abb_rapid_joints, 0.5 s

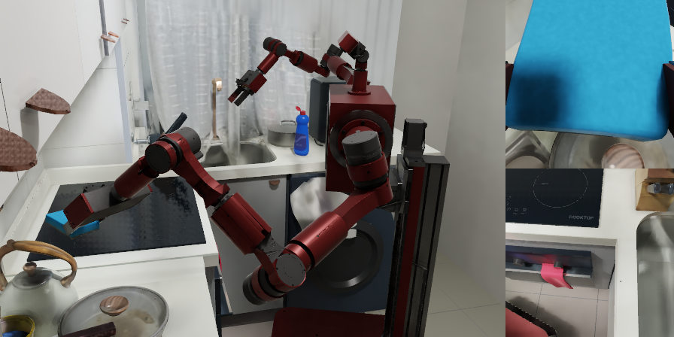R joints 21 17 9 -112 97 70 19, 473 -436 312, 62 35 -70, 44 -90 -6, 92. L joints 18 36 -60 -82 -72 82 10, 605 641 268, 73 -26 -64, -40 -91 -8, 66. Camera 117 1487 723, 14 -93 -34, -99 -14 0
T_ROB_R: MoveAbsJ [21.2,17.3,8.8,-112.0,96.9,70.0,18.9], vmax, fine, tool0;
T_ROB_R: g_MoveTo 91.8;
T_ROB_L: MoveAbsJ [18.1,36.2,-60.2,-82.1,-72.5,81.5,10.4], vmax, fine, tool0;
T_ROB_L: g_MoveTo 65.9;

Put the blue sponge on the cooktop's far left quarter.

T_ROB_R: g_MoveTo 91.7;
T_ROB_L: MoveAbsJ [17.4,34.9,-61.3,-87.9,-72.3,84.2,7.4], vmax, fine, tool0;
T_ROB_L: g_MoveTo 54.8;
